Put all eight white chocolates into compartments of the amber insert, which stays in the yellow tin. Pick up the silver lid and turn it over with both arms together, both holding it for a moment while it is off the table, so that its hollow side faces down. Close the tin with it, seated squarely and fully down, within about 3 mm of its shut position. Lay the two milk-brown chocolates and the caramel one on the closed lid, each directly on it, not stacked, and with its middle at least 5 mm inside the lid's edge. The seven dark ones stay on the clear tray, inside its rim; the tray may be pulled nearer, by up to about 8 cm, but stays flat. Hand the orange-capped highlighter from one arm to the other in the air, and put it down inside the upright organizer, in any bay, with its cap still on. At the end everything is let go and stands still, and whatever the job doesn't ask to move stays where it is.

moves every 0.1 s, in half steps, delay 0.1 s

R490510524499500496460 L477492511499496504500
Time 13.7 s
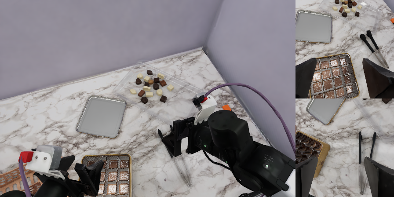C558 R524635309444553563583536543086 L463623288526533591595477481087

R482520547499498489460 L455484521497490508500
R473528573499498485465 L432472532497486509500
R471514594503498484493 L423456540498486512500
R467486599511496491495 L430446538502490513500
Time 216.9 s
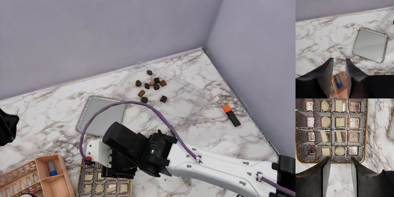C558 R478656288436577497498502600035 L416606310487543589599500515025

R498482563455524521500 L512546540489506501500
R494494538465516516500 L512546540489506501500
R490504528466514514500 L516558552487510502500
R490506524470512515500 L521552558489512503500
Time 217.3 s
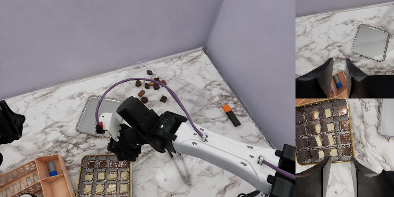C558 R479652298429570494510519598035 L416613313488548587599499514025

R490500535469514517500 L523550565490514505500
R492502535474512515500 L519534557494512504500
R494504538474512515500 L519538557494512504500
R492500535473512516500 L520538559494514504500
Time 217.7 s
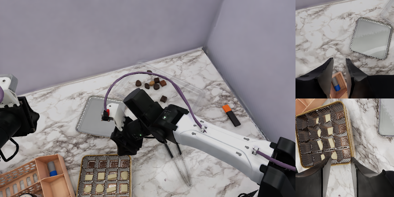C558 R479652302425565490514530594035 L418622320492555583600500510025

R491496539473514518500 L523540569494516504500
R492496535478512516500 L522536560494514504500
R494498538476512515500 L525544557492514504500
R494498538475512517500 L527544558491516501500
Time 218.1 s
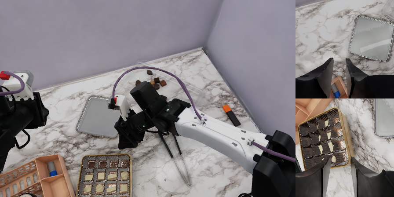C558 R479652308420559489518542589035 L420632328495560580600502505025

R496498545472514520500 L528548566491518501500
R497500539478512516500 L527544553491516501500
R500500538475512517500 L529556546485516501500
R501502536475510517500 L532560544483516501500
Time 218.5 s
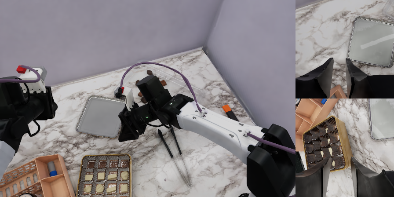C558 R480651314415552489521552583035 L422639337498563577600503500025

R503504541472512520500 L534560556483518501500
R503508535476510515500 L532556542485516499500
R505508535475512517500 L532566536481516500500
R506510532473510516500 L530568535481516500500
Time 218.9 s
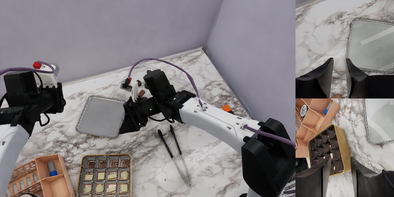C558 R480650320411544490521561577035 L424646345501567574600503496025

R509512537470512520500 L532566549481518500500
R513520530474510515500 L530560535484516499500
R516524533470512515500 L531578521482516498500
R518522535469514517500 L528588510482514498500
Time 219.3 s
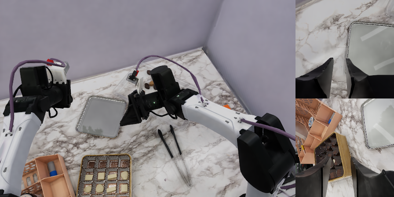C558 R481648327406534492520570569035 L427656353504572570600503491025

R517520537468514519500 L527576515485514499500
R521520549465516522500 L523582514490512499500
R523516552465516524500 L523582508492510499500
R520514542469514523500 L521568501496508499500
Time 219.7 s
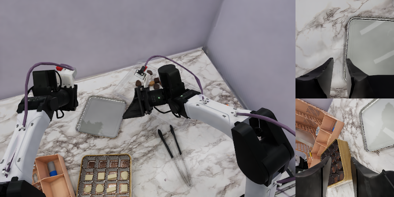C558 R483649332404526495518578559035 L428666355506576565599503488025

R521512539472514522500 L518548502499508497500
R520510534474512521500 L516532503499508497500
R519510532476512521500 L515516505501508498500
R520514530479510518500 L515514505501506498500
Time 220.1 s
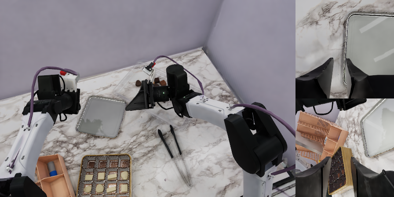C558 R485648341401514500512587547035 L428673355507577564599502487025

R517518518484508511500 L516516503500506500500
R515516513486506510500 L515516501498506499500
R515514511487506508500 L515518499498506499500
R516520514487508508500 L511518497496504499500
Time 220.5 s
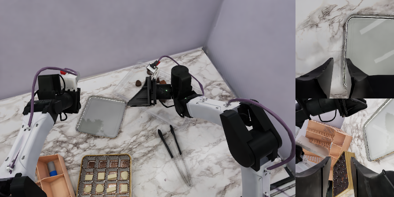C558 R487647344400507503508591542035 L429672356507576565599502486025

R520526517483508507500 L508516496
R519528519483510507500 L503510497
R516528514485508506500 L499504497
R514526509488506504500
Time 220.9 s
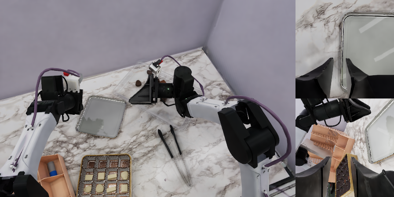C558 R488647347400503505504592538035 L431675355509577564599502484025

R511526504491506501500
R509526503492506499500
R510528501492506499500
R510530501492506499500
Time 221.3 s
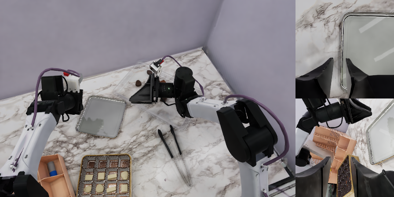C558 R488646347400501506503593537035 L431675355509577564599502484025

R509528503492504497500
R506520506496504499500
R503508505
hold
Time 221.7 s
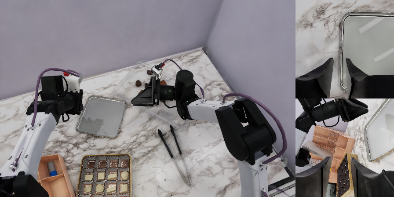C558 R490650347400502507504594533035 L431675355509577564599502484025

hold
hold
hold
hold
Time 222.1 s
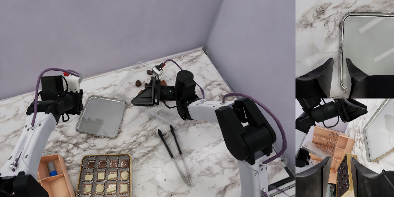C558 R490650347400502508504594533035 L431675355509577564599502484025

hold
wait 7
L500512500
L502524501500502500500
L503532503
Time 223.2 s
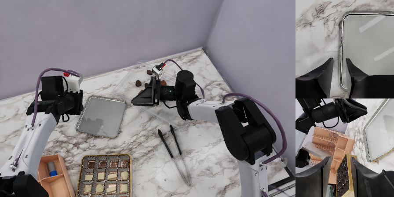C558 R490650347400502508504594533035 L431675355509577563599501484025

L501518509
L501516515506504500500
L504520514506504500500
L504524514506504500500
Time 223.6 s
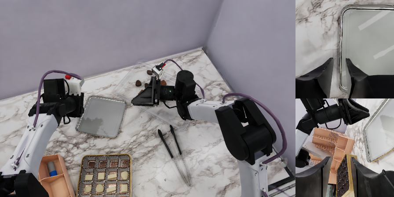C558 R490650347400502508504594533035 L431679354509578561599501484025

L504528512504504499500
L504528512504504499500
L504526514504504499500
L504524512
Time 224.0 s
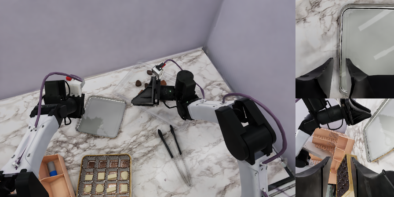C558 R490650347400502508504594533035 L431681354509578562599501484025

L505522510
L505518510
L505516510
L503514509
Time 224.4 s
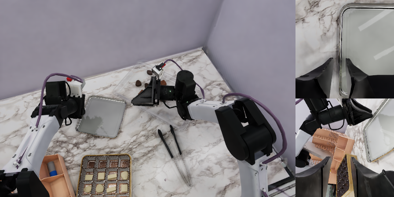C558 R490650347400502508504594533035 L431682354510578562599501483025

L503514509
L504514508
L503510505
L501504503
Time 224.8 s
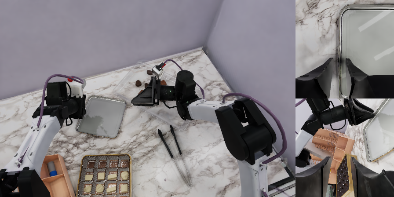C558 R490650347400502508504594533035 L431684355510578562598501483025

hold
L502496501
hold
hold
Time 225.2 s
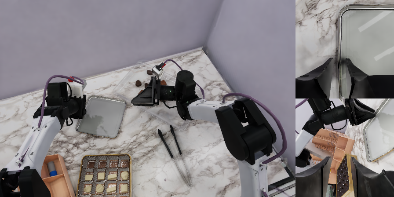C558 R490650347400502508504594533035 L431684355511577563598501482025

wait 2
R500498500500500500524 L501498498500500500476
R500498500500500500524 L501498498500500500476
R500498500500500500519 L500496500500500500484
L500496500
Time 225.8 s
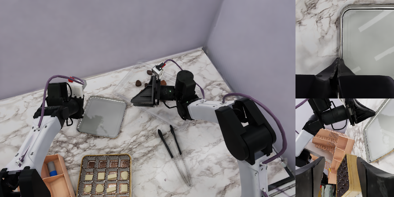C558 R490650347400502508504594533058 L431685355511577563598501482002

L500496500
L500496500
L500496500
L500496500
L500496500
L500496500
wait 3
L499494491
L497492482
L497482478
L496472475
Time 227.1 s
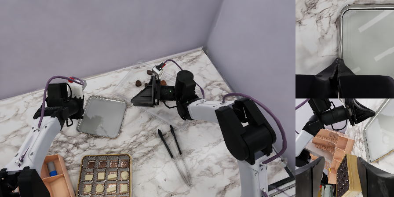C558 R490650347400502508504594533059 L431685355511577563598501482002

L496448482
L496426488
L494404492
L494384500
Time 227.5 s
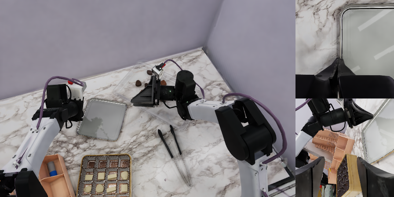C558 R490650347400502508504594533059 L432684351511579560598500482002

L493366508513498500499
L491358509520496498499
L487360506529492495499
L482362509540488492499
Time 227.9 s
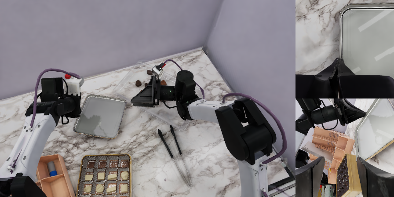C558 R490650347400502508504594533059 L432674351511579560598500482002

L479364512550484489499
L476368521559482486499
R480498502 L473376531562480485499
R461500504 L473382535559482486499
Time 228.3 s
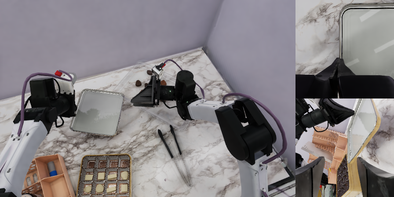C558 R490650347400502508504594533059 L431664349510572569599500485002

R445498507 L480398535548486489499
R431498511 L487410534539492492499
R444508511 L489422526529494495499
R453524516 L492434518523496495499
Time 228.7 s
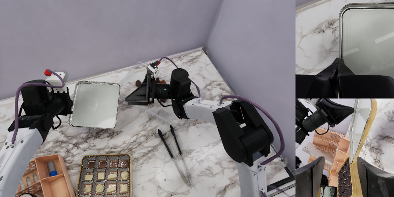C558 R483646347400500507503593536059 L429657352508559581600498492002

R460540518493504496500 L492440512520496496499
R460540520491504495500 L491442509518496496499
R463536515492502497500 L491446509516496497499
R466532512494502498500 L493454508513498498499
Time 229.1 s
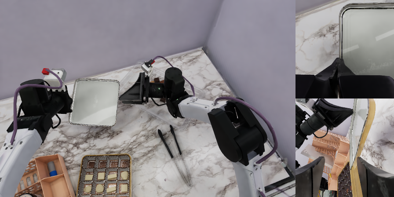C558 R479646348400501507503593535059 L429655353508556583600498492002

R469532511 L496474505509500499499
R470530513 L501494504
R468530513 L502508501
R468530513 L503514499
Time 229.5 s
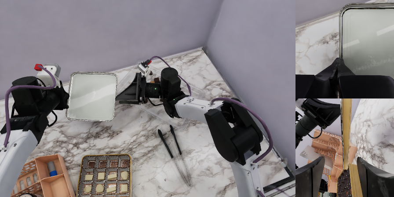C558 R476647348400501508503593535059 L427648354507549587600497493002

R469530511494502498500 L501514498
R475532511494502498500 L501514498
R482532509494502498500 L501514498
R486532510494500498500 L501514498
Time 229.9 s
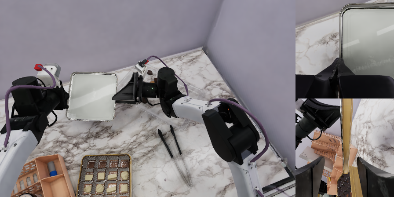C558 R473647348400500508503593536059 L427648354508549587600497493002

R488530511494500498500 L501514498
R486530510494500498500 L501512498
R489530509494500498500 L501512498
R490528505494500498500 L501512498
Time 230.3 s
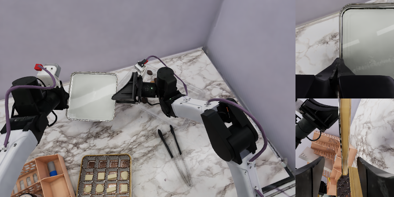C558 R473648349400501508503593536059 L427648354508549587600497493002

R493518502 L501512498
R496504501 L501510498
R497492501 L500510500
R499490502 L500508500
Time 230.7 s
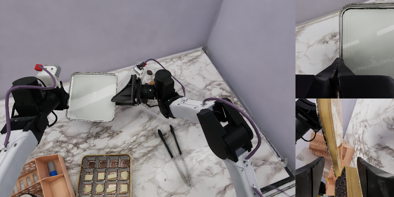C558 R472652349400502508505594533059 L427648354508549587600497493002

R500494500 L498508499
L498508499
L498508499
L500508500
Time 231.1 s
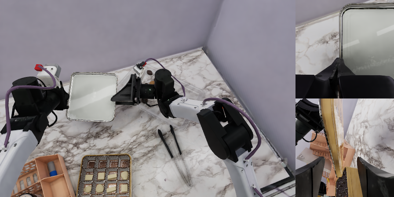C558 R471651350400502508504594533059 L428648354508549587600497493002

L500508500
L500506500
L500506500
L500506500
L499504502
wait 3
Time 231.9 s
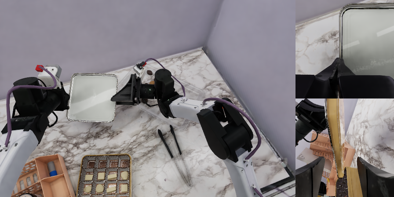C558 R471651350400502508504594533059 L428650354508550586600497493002

L500494500
L500494500
R500498500500500500460 L500494500
R500498500500500500460 L500494500
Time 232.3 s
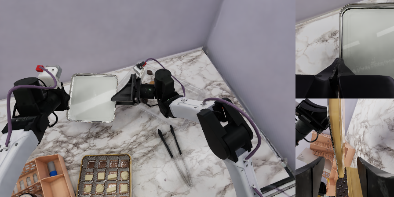C558 R471651350400502508504594533054 L428650354508551586600497493002

R500498500500500500460 L500494500
R500498500500500500479 L500494500
R500498500500500500483 L500494500
R500498500500500500487 L500494500
